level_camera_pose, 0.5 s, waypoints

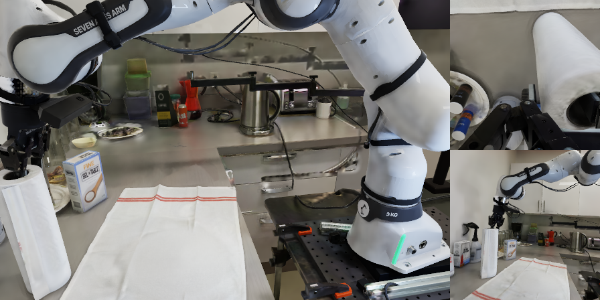R -412 317 578, -18 98 0, -4 -1 -100, 50. Camera 795, 0 41 91, 100 0 0
R397579394482598500496499400050

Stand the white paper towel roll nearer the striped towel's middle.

R396581395481598500496499400050
